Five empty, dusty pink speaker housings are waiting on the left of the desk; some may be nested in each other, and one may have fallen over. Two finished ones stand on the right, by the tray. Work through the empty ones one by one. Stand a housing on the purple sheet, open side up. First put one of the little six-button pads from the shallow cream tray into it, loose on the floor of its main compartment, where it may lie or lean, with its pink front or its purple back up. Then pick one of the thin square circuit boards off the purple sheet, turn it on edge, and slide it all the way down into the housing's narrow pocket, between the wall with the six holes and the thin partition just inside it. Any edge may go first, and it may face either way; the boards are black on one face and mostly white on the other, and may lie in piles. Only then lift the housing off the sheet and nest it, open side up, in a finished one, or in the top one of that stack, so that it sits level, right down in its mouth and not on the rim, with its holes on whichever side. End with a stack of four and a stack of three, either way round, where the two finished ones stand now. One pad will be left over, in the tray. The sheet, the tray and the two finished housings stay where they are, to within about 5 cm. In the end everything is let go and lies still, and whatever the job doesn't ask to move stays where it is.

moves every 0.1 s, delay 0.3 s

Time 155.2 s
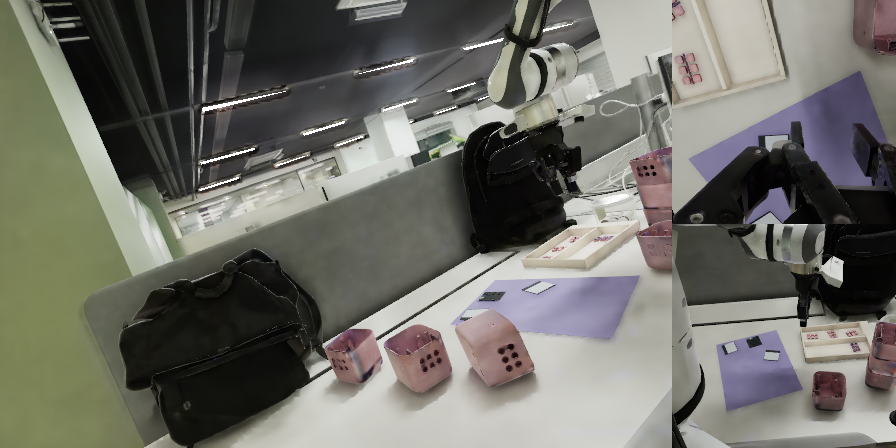C504 R633549454500600493518493402036e638426354

R461501491502500499500
R456502490
R463500492503499499500
R462501492503499499500
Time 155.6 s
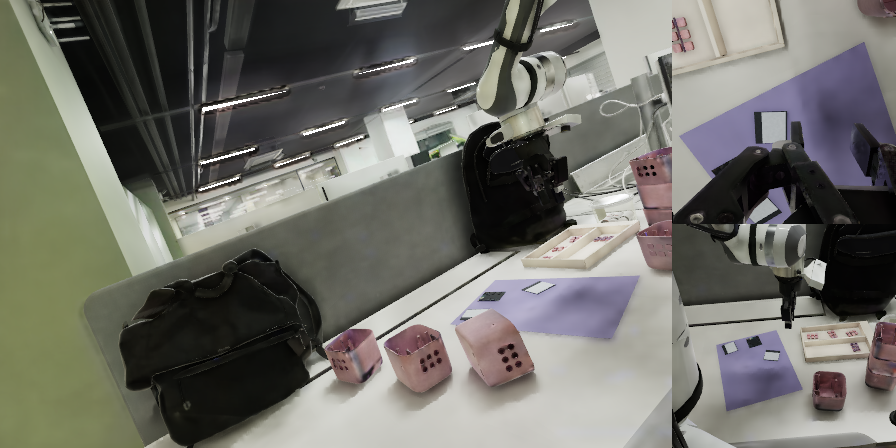C504 R621551451500600493520493402036e635426353

R461502492503499499500
R457502491503500499500
R464502493503500499500
R462503493503500499500
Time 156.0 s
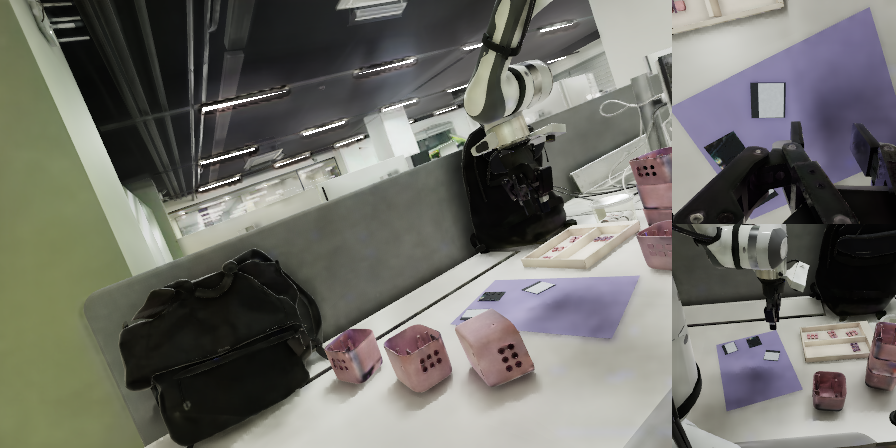C504 R609552448500600493521493403036e633426353

R461504493503499499500
R457505493503499499500
R464505495
R462507496
